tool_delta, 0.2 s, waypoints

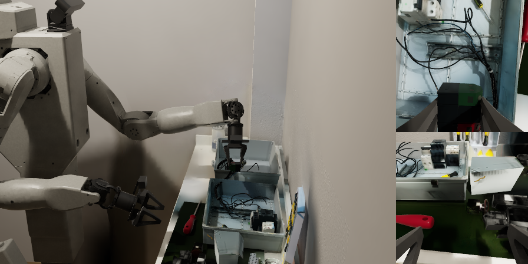R -128 765 1311, 93 36 -4, -4 2 -100, 90. L 141 713 1591, -2 89 -45, -100 0 4, 40. Base. Camera 897, 0 34 94, 100 0 0

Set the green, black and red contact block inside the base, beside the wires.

R500500500500500500499 L501502523499492504493
